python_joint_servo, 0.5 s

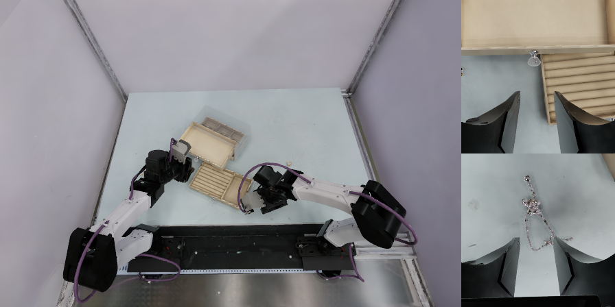R joints 51 79 42 -40 -2 -61, 170 -133 44, 12 19 -97, 91 36 19, 40. L joints -15 59 25 1 14 9, 285 193 107, 72 -45 -52, -53 -85 0, 40. Camera -177 4 972, 51 2 -86, -1 -100 -3
right.servo_j([0.893, 1.374, 0.737, -0.698, -0.031, -1.057])
right.gripper.move(0.040)
left.servo_j([-0.259, 1.037, 0.440, 0.018, 0.251, 0.160])
left.gripper.move(0.040)

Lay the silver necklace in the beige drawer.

right.servo_j([1.007, 1.443, 0.816, -0.780, 0.007, -1.151])
left.servo_j([-0.265, 1.039, 0.442, 0.019, 0.243, 0.157])
